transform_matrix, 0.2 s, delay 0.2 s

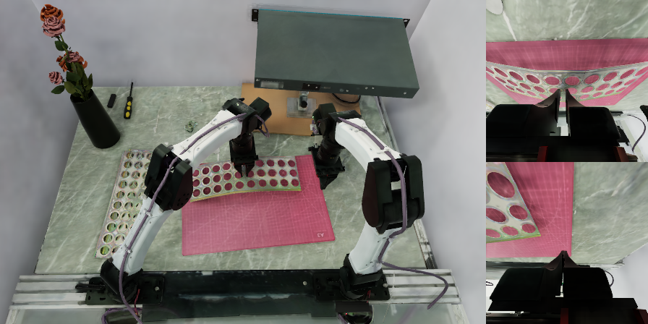R 283 -255 77, -1 -1 -100, 8 -100 1, 0. L 336 -20 62, 5 -4 -100, 8 -100 4, 10. Camera -170 6 949, 52 -2 -85, -2 -100 1
right matrix: 0.997 0.082 -0.012 0.283 0.082 -0.997 -0.009 -0.255 -0.013 0.008 -1.000 0.077; gripper: 0.000
left matrix: 0.996 0.075 0.048 0.336 0.077 -0.996 -0.041 -0.020 0.045 0.045 -0.998 0.062; gripper: 0.010

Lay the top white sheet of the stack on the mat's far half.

left matrix: 0.997 0.077 0.001 0.336 0.077 -0.997 -0.003 -0.019 0.001 0.003 -1.000 0.027; gripper: 0.000
